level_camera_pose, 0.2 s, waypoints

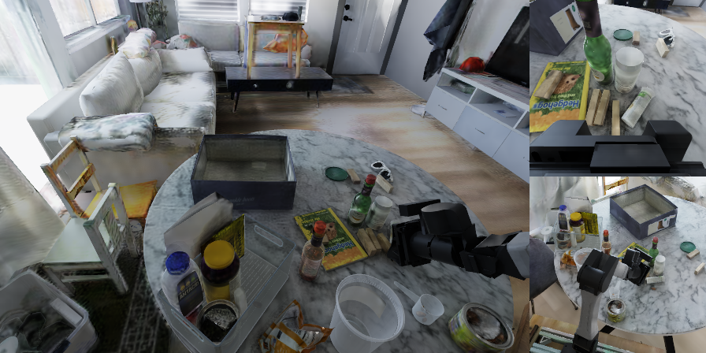R 374 564 407, -19 68 71, 96 -1 26, 31. Camera 583, 3 62 79, 100 -5 0
R593641352481568571596499526031

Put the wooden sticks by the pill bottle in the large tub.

R593641352481568571596499527005
